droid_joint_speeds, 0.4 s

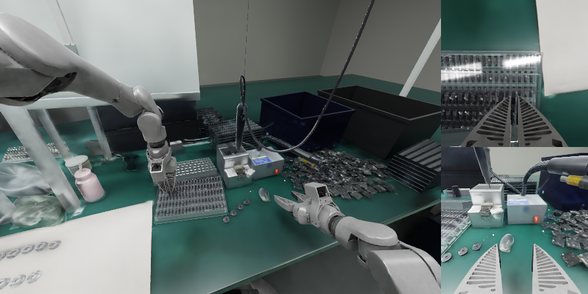R joints -100 -10 10 -136 3 -46 20, 368 -230 92, 84 22 -50, 26 -97 0, 67. L joints -40 24 153 -67 7 -44 -29, 420 247 74, 5 1 -100, -15 99 0, 10. Base. Camera -115 24 640, 84 0 -55, 0 -100 0

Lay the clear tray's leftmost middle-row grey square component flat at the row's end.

[0.00, 0.00, 0.00, 0.00, 0.00, 0.00, 0.00, 0.43, 0.03, -0.01, 0.00, 0.01, 0.00, 0.01, 0.01, 0.91, 0.000, 0.000, 0.000]
